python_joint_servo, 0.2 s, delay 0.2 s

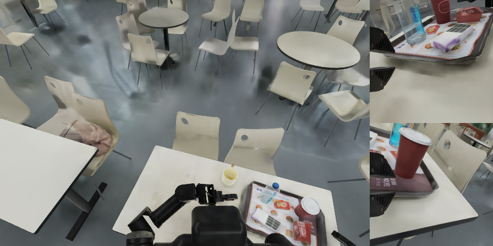R joints 50 -41 -70 -67 -41 56 82, 127 -675 70, 77 37 -52, -19 -64 -74, 24. L joints -27 18 -51 -102 -66 -33 -43, 328 -196 59, 18 -82 -54, 11 56 -82, 24. Camera -55 78 1170, 66 0 -75, -1 -100 -1
right.servo_j([0.867, -0.708, -1.228, -1.169, -0.716, 0.974, 1.435])
right.gripper.move(0.024)
left.servo_j([-0.463, 0.309, -0.887, -1.777, -1.157, -0.572, -0.754])
left.gripper.move(0.024)

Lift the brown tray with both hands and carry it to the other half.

right.servo_j([0.839, -0.719, -1.207, -1.132, -0.714, 0.978, 1.420])
left.servo_j([-0.534, 0.295, -0.970, -1.746, -1.158, -0.548, -0.745])
